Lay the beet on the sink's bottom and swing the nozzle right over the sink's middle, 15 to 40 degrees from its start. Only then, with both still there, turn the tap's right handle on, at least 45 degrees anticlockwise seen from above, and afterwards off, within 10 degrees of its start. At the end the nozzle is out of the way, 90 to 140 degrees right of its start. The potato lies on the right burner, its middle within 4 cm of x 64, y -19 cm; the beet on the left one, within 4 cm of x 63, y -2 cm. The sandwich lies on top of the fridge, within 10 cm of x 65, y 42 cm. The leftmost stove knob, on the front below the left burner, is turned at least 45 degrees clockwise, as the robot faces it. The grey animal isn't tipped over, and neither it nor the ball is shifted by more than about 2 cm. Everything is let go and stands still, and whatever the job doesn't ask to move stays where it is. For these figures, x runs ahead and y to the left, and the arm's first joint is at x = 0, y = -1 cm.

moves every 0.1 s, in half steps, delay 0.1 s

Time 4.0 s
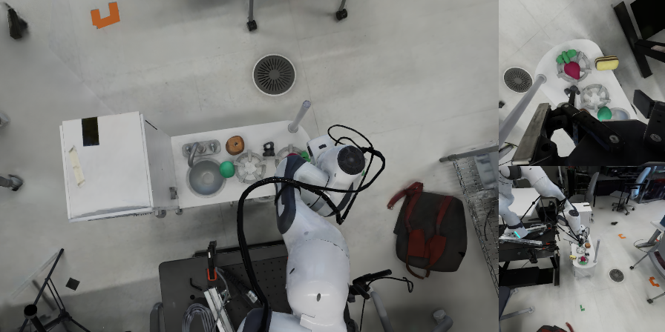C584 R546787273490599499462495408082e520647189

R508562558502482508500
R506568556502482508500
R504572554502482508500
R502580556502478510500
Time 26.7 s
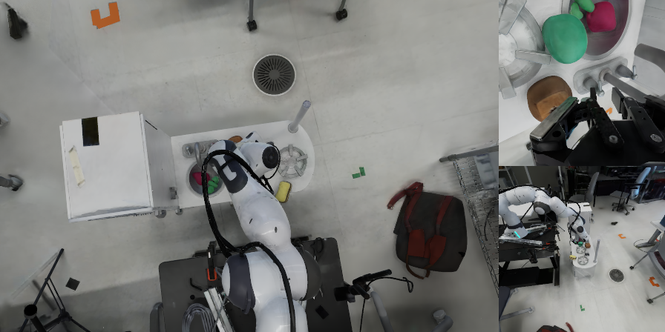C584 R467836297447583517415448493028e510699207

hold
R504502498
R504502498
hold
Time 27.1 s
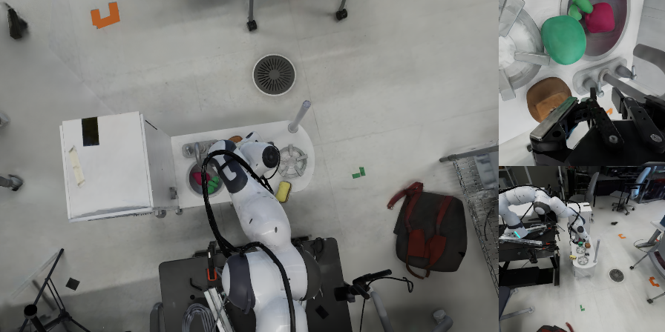C584 R467836297447583516415447493028e510699207

hold
hold
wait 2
R490510500498498492500
R482520502498498484500
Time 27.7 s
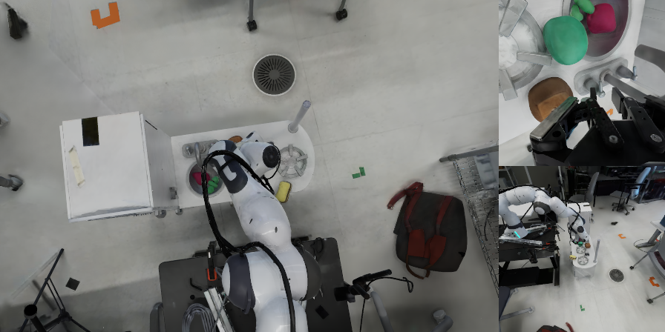C584 R468837297448584515415448493028e508699207

R468538506496496480500
R458554510496496478500
R458562512498498484500
R466564514502500490500
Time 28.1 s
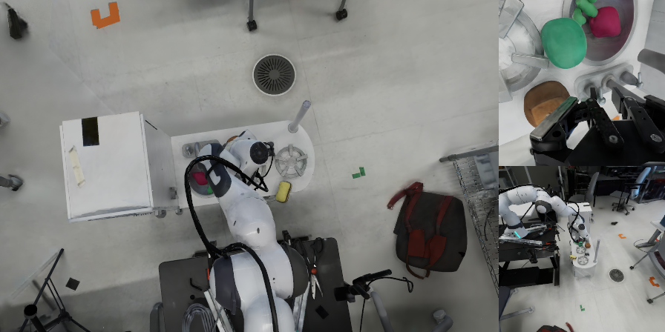C584 R463841296455589512411456493028e502702206

R484550514
R500532516
R510516516
R510506516
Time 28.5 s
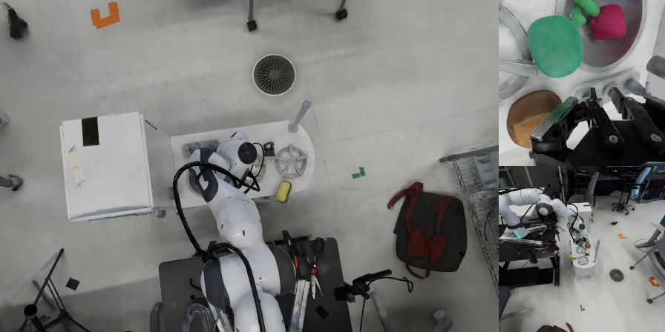C584 R460848297458590512409459492028e497709205

R514504514506494500500
R522508512508486500500
R526510510514472498500
R526510510518460498500
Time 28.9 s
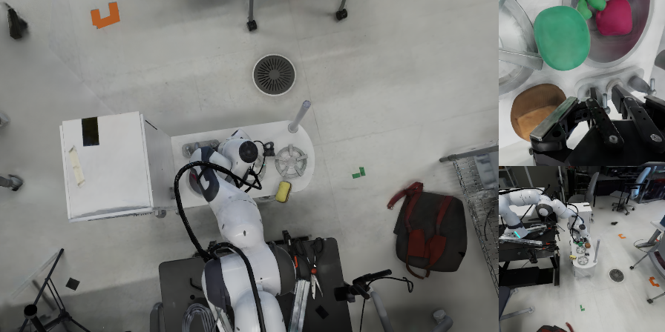C584 R461848298459590512409460488028e498711205

R520506512522454498500
R514502514524452498500
R510502516526450498500
R508500518526448498500
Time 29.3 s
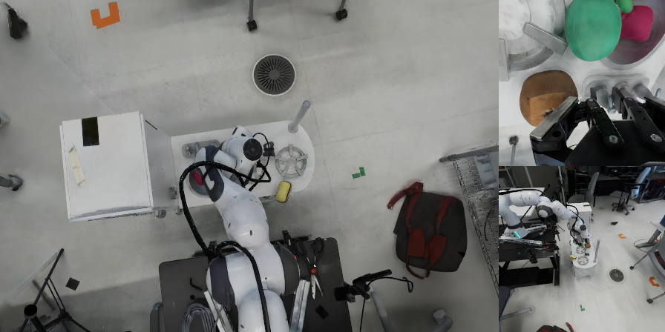C584 R465848300460591512413466465028e500712205

R506500518526448498500
R504500518526448498500
R502500520526448500500
R500500520526448500500
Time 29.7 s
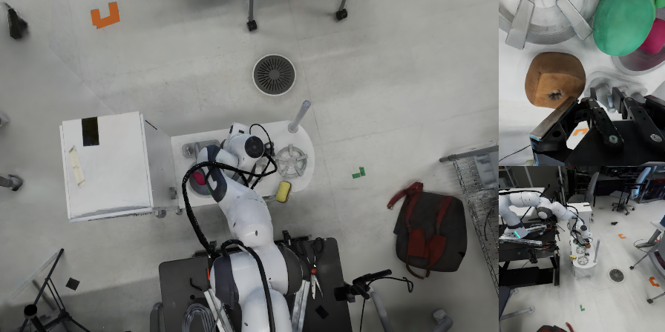C584 R466848302460591511426475438028e502715205

R500500520526450500500
R500500522526450500500
R498500520524456500500
R498500518520464500500
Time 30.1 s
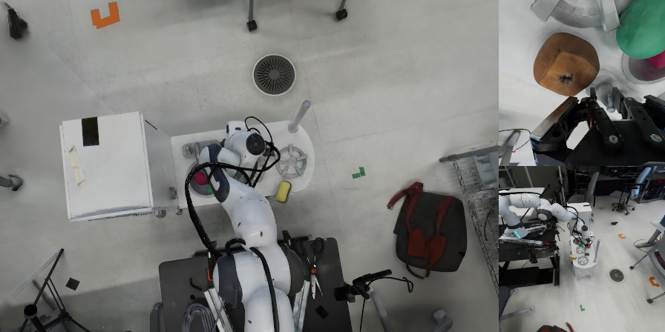C584 R467848304460591511440483422028e503717204

R496500514514476502500
R496498510510484504500
R496498508508490504500
R496498508506494506500
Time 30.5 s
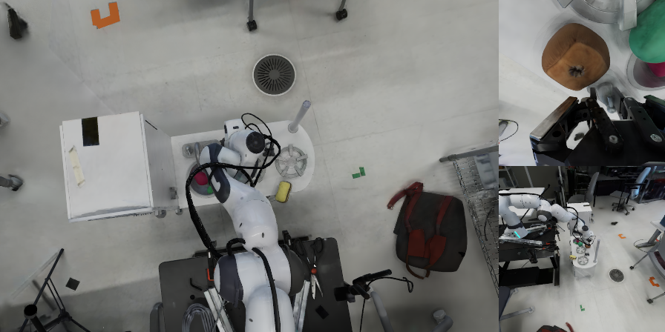C584 R467848305460591511449488415028e504719204

R496498506506496506500
R496498506504496506500
R498498506504498504500
R498498504
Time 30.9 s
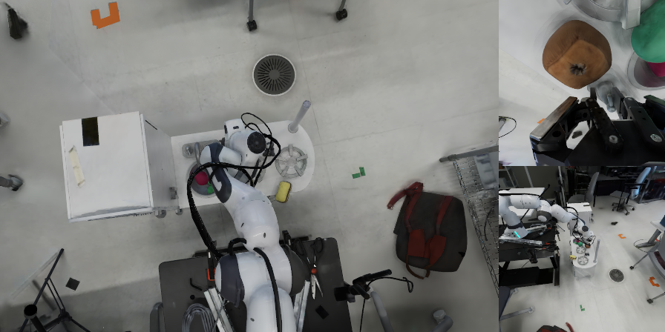C584 R466848305459590512451489414028e504719204

hold
hold
hold
hold
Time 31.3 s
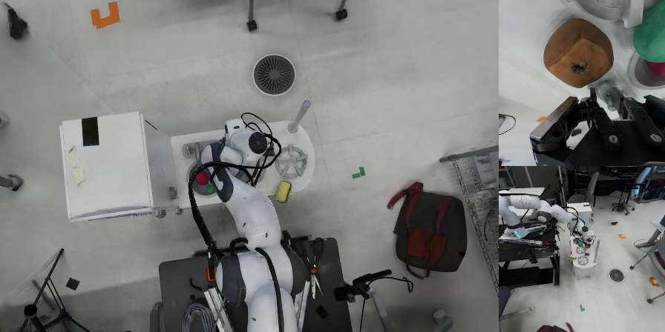C584 R466848305458590512452489413028e505719204

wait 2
R496500494498508506500
R492498488496514512500
R488496476492526520500
R486494466486534526500
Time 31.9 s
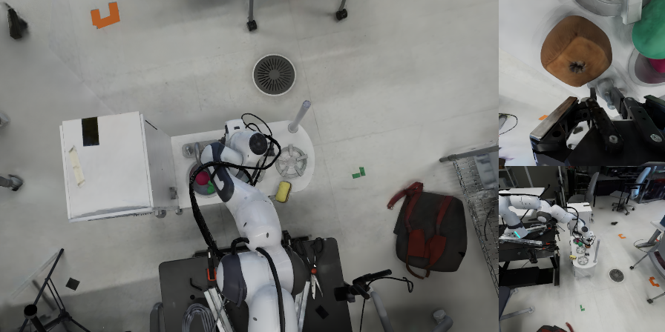C584 R465848306455588514449487415028e505719204

R486494464480540524500
R488488466474542520500
R488484470470544514500
R486482472468546510500
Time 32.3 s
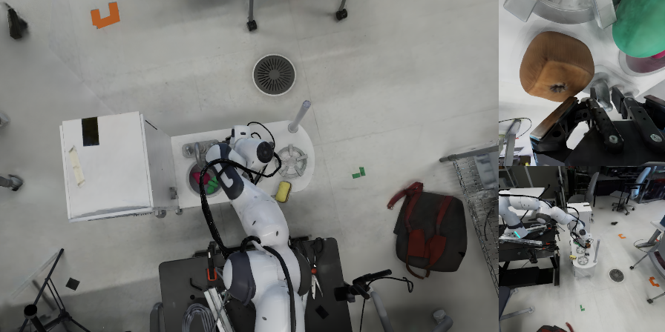C584 R464849303448584517436475428028e509719204

R486480474466548510500
R484482474464548508500
R484482474464548508500
R484484476464548506500
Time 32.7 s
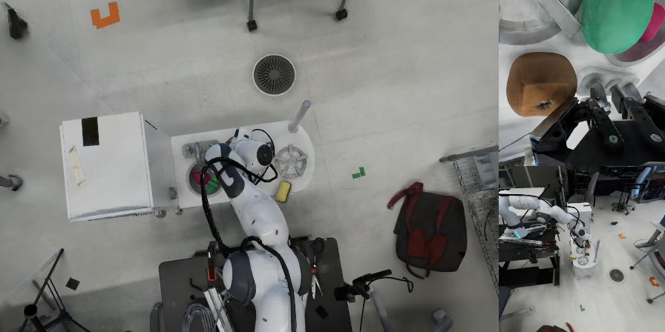C584 R461848301446582518422459452028e508717205

R484486476464548504500
R486486478464548504500
R488486480468542504500
R492488482472534502500
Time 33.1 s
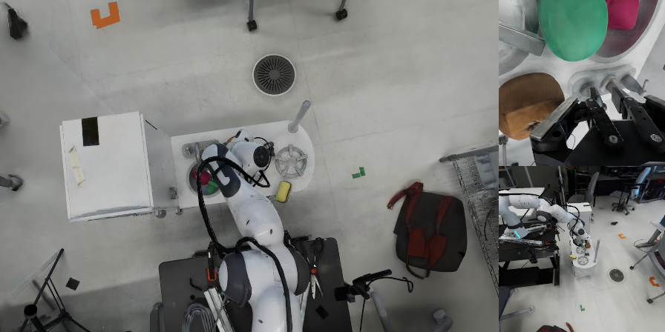C584 R458848300446582518417450477028e506715205

R498488484480524500500e478468504
R502488484486514498500
R504488484488508496500
R504488484490504496500
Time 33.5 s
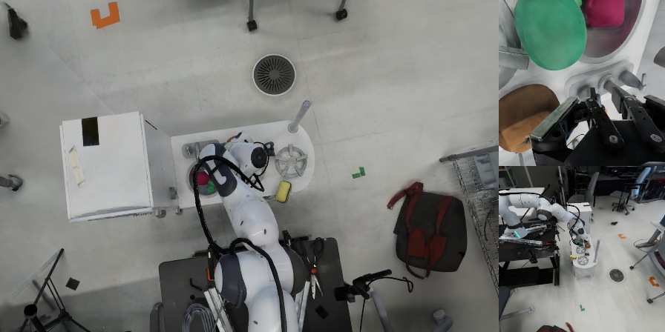C584 R457848300446582518416448487028e504714205

R514476482490504498500
R522464480490502498500
R536450476492502498500
R546442472490504500500
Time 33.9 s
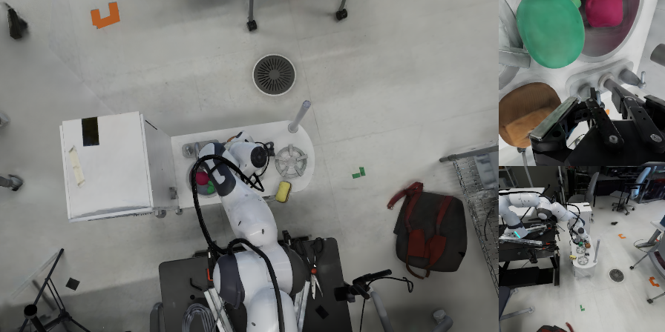C584 R459846300447583518415449488028e504712205

R552444470490504500500
R552448468490504500500
R538464468492502500500
R520476468492500500500
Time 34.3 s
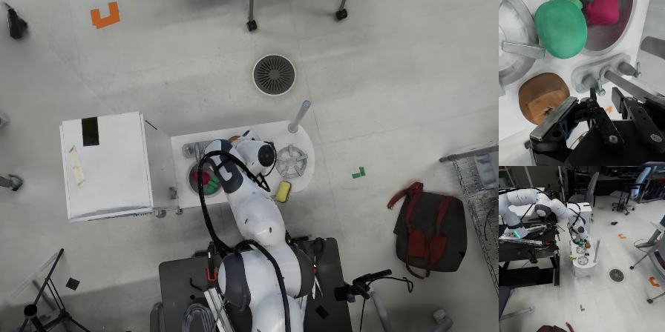C584 R466838300448583518415448492028e508704207

R508488470494498500500
R502492472
R500494476
R502494480
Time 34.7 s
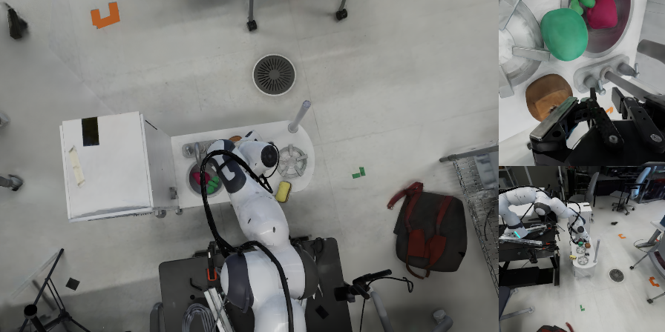C584 R467838298448584517415448493028e509701207

R504492486
R504492492
R502494494
hold
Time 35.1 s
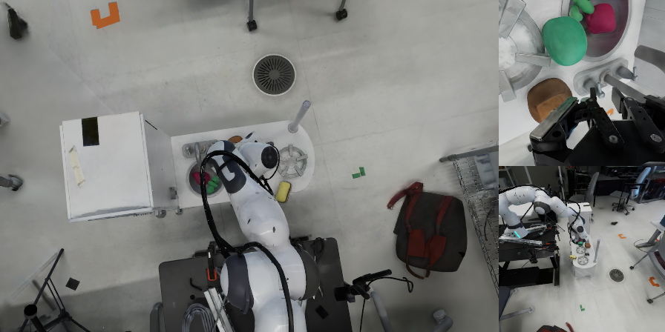C584 R467837296448584516415448493028e509699207

hold
hold
hold
R500502504
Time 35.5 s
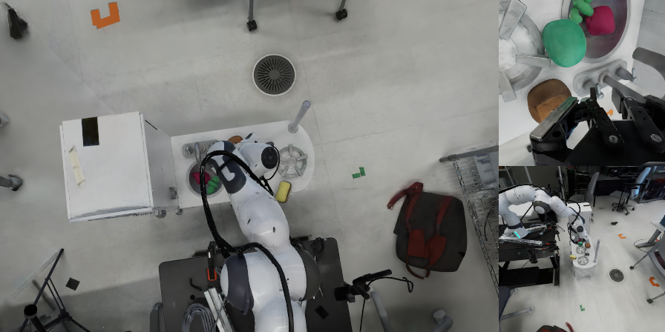C584 R467836296448584515415448493028e509698207

R500502504
R498502504
R498502504
R498502504
R498502504
R498502504
R498502504
R498502504
R498502504
R498502504
R498502504
R498504502
R498504502
R498504502
R498504502
R500494478502496496500
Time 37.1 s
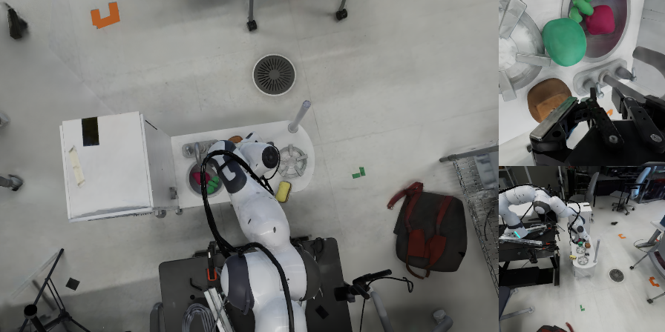C584 R467836296447584515415448493028e509698207

R500484454504492490500
R502472426506488486512
R505458404508486480512
R511446392508486478510
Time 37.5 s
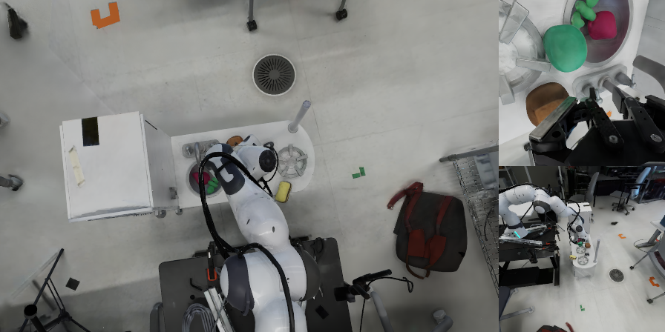C584 R466837291450585516413452487039e509694207

R501440386508482474515
R491438382510478472514
R487444396508478472512
R468458422510476470519
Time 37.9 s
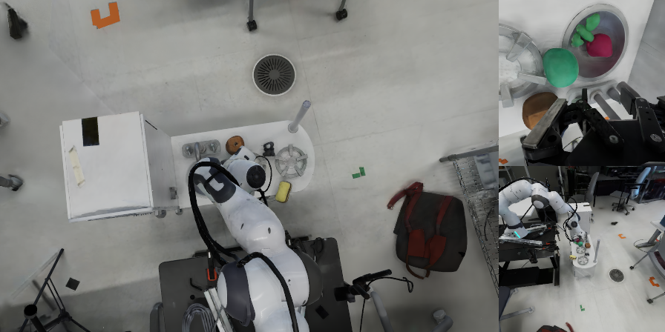C584 R462832279458589517410462477055e506685206

R450470452512474466516
R456478472510478470514
R472486512510484472506
R492490548508490478500
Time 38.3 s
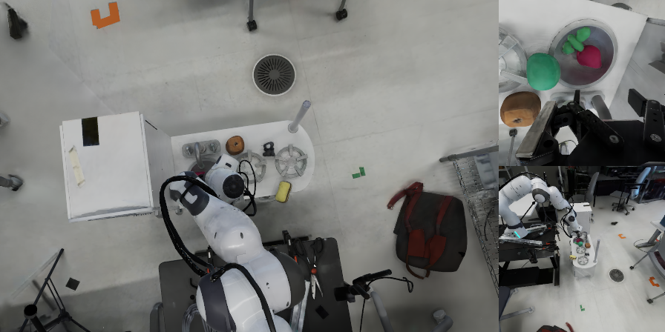C584 R453831274467593516410474464071e496681204

R508490560506496484500
R512496576504496488500
R512508584504496490500
R510512572502498490500
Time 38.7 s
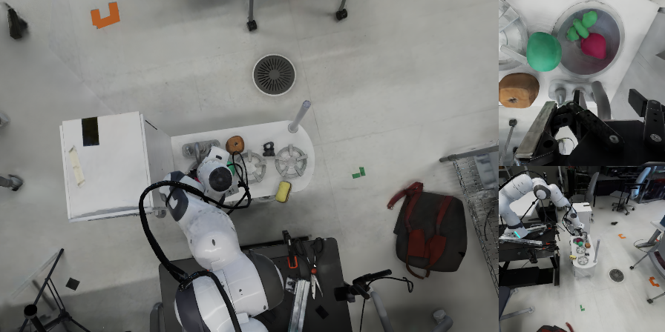C584 R452829284472594518411481459072e487683202

R528512562504488488500
R548510552508476484500
R562504550510466480500
R570498550510460480500
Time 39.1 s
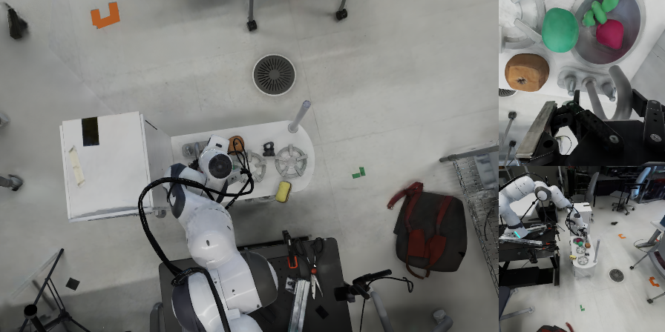C584 R456830291475595518413487452072e486687203

R564494556510456480500
R556494560510454480500
R544494566512452480500
R536496570512452480500
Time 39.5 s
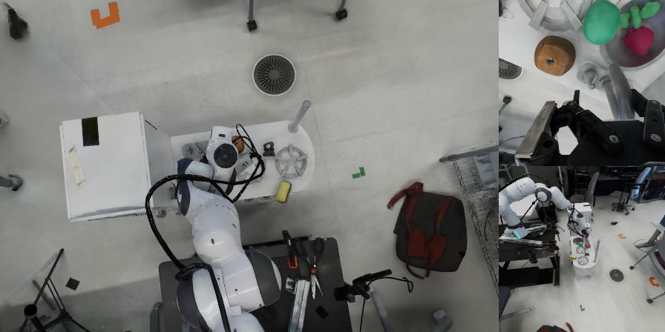C584 R464829298481596518425498434072e487689203

R526498564510460482500
R520500558510466484500
R518478532506478490500
R518456508504488492500
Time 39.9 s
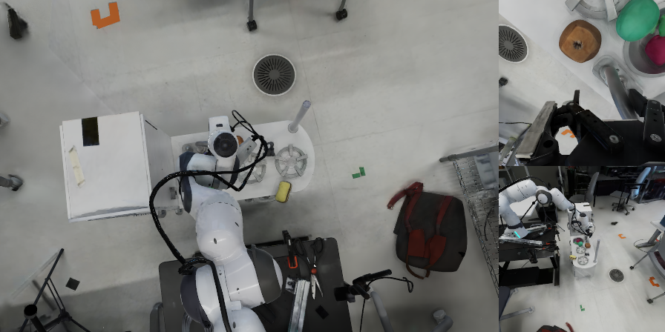C584 R467828306485597519440506420072e488693204

R520418480502492496500
R522382456500494496500e516360482
R506398428494490498500
R485424402490486500500
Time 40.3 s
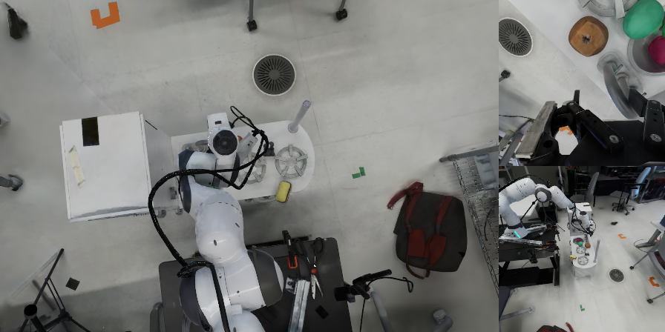C584 R468819307485597520444509418072e488687203

R469458386486484502500
R463488380484482502500
R463502386484480502500
R463506392486480502500
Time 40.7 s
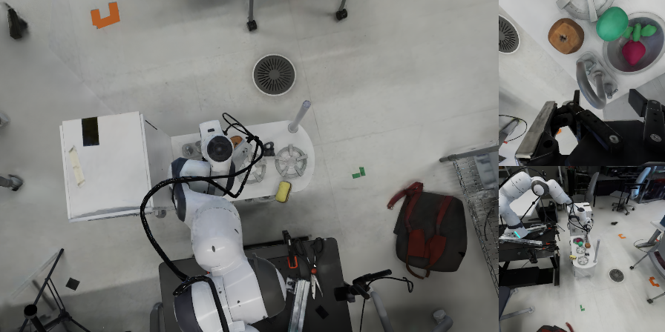C584 R461817295482598513450503414072e488677201

R480498420490484502500
R480506428492486502500
R480518432492486500500
R474530428492486502500
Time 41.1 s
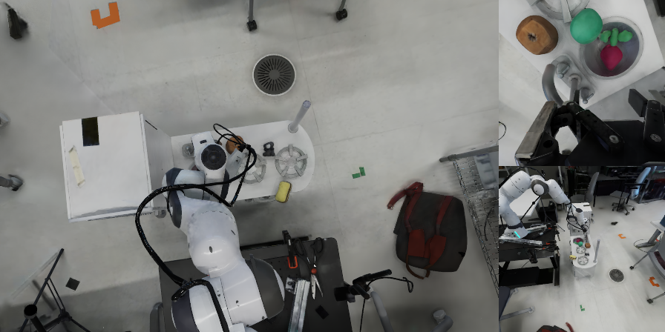C584 R454821283480598506458496410072e487676201

R484522446494490500500
R488542460496492500500
R492558472498494500500
R488576476
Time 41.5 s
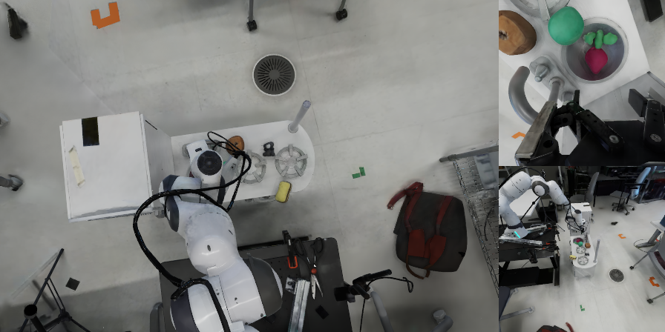C584 R451826276479598501461492408072e487678201

R490562490
R490566500
R492564508
R492562512
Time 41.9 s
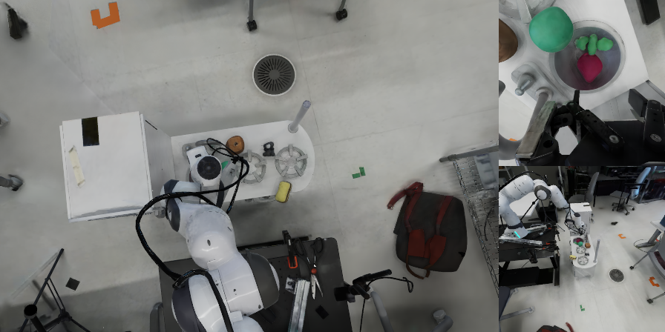C584 R449836272479598499462490408072e486685202

R492558512
R492548512506498500500
R492540512506498498500
R494530514506498498500
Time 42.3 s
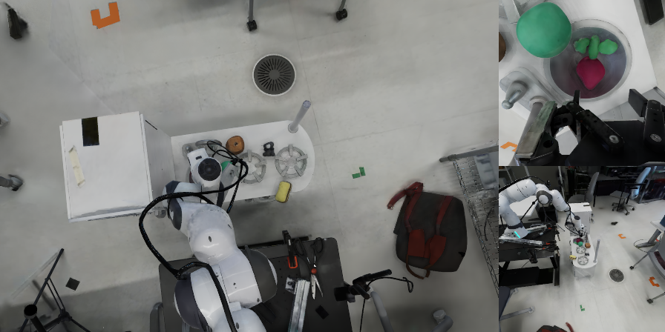C584 R448846271478598498462490408072e485693203

R494524514506498498500e504530502
R496520512
R498520510
R498520510
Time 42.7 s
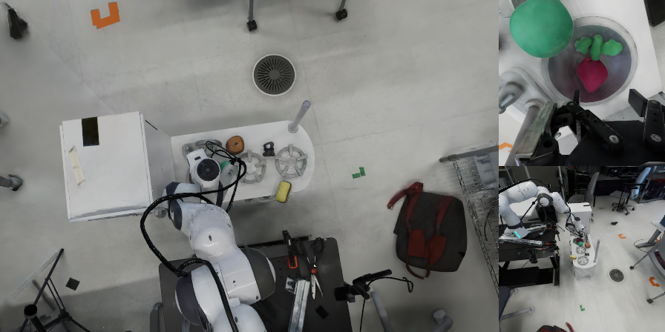C584 R447849272479598498465491407072e485697203

R498518510
R498512510504504500500
R498506512504504500500
R500502512504504500500
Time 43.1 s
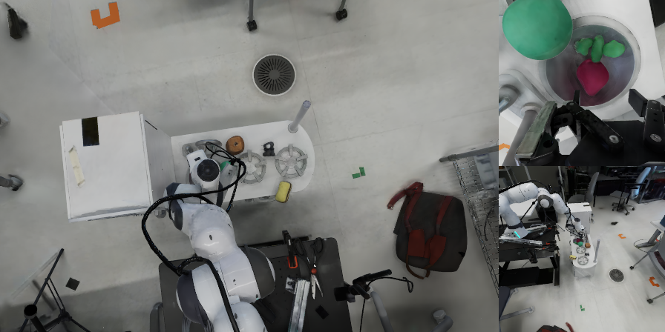C584 R447852272479598499465491407072e485700203

R500498510504506500500
R500498510504506500500
R502498508
R502498506
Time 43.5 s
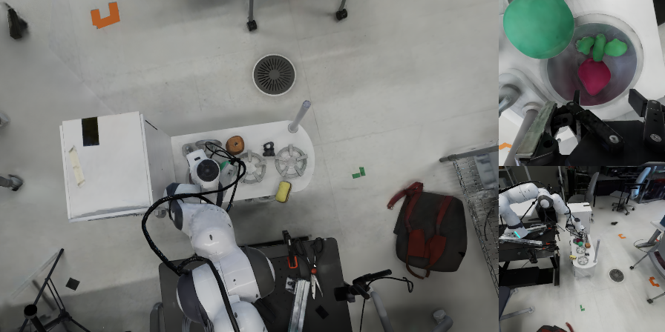C584 R447852273479598500464492407072e485701203

hold
hold
hold
hold
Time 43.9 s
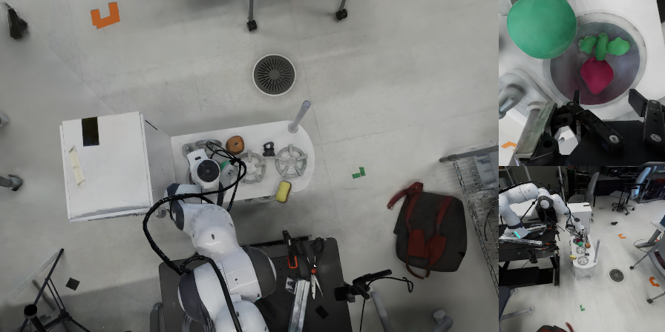C584 R447852273479598501463493407072e486701203

R500500496
R500500496
R500500496
R500498496
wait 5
R500520500
R502544500
R502572500
R500594504
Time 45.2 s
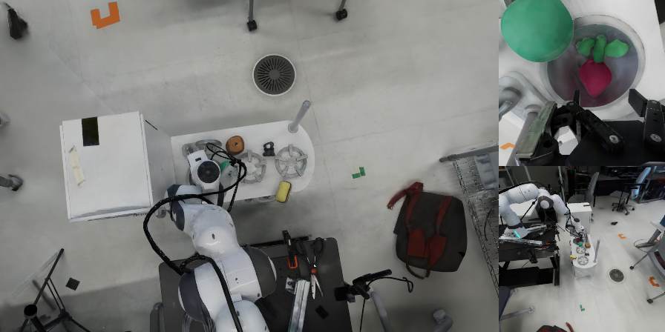C584 R447855271479598500463492407072e486704203

R498602512
R496600516
R494574518
R492546520
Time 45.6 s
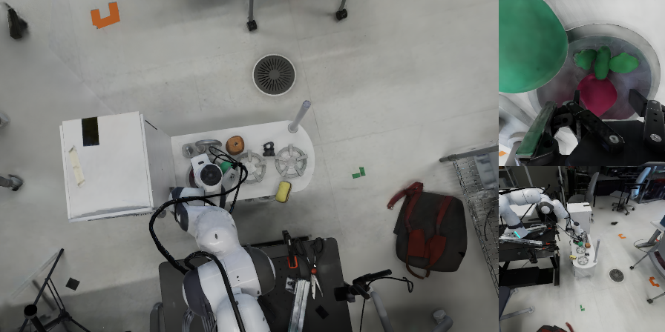C584 R448867270479598501463493407072e486714202

R492524518500498502460
R490512518500498500460
R492506514498498500460
R494508508498498500460
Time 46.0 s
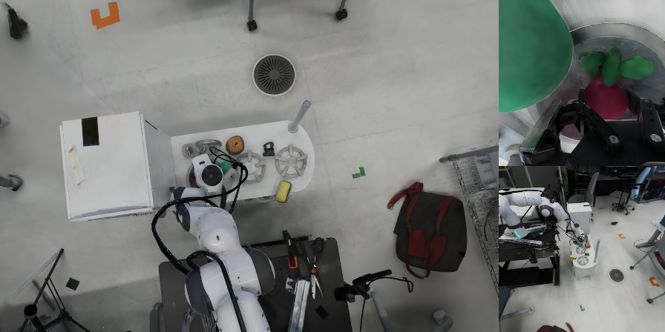C584 R448869272479598501463493407050e486719200

R496508508498500500460
R500508506500500500460
R502506506500500500460
R502502504500500500460
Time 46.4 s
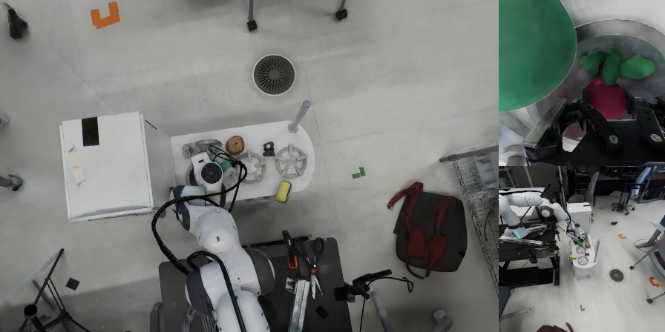C584 R447870272479598500463492407049e486720200

hold
hold
hold
hold
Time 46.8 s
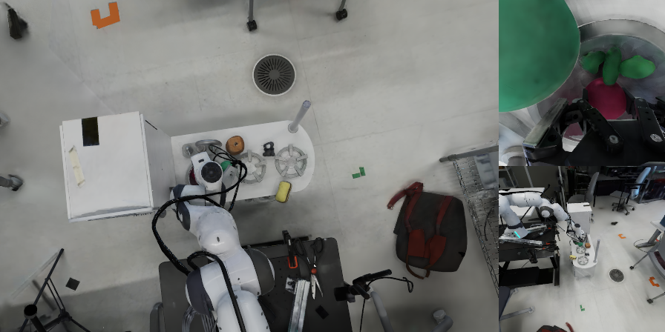C584 R447870273479598500464492407049e486720200

R502474500
R502450500
R502404498
R502362496
R506332488498502500490
R510360480
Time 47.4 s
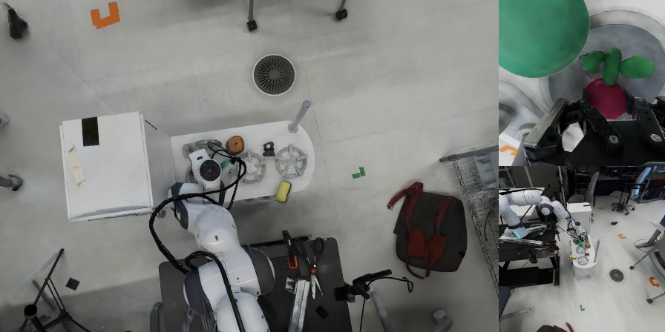C584 R446859277479598502464494407049e486711202

R518354470496506500490
R548374466496520500490
R574382470496534500490
R594410473496544500490
